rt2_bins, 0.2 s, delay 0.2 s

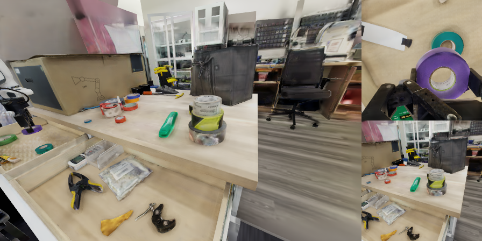R 448 362 -3, -1 -1 -100, 39 92 -2, 69. Camera 269 -600 281, 79 42 -44, 43 -90 -7

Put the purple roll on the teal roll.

0 128 128 111 128 128 128 170
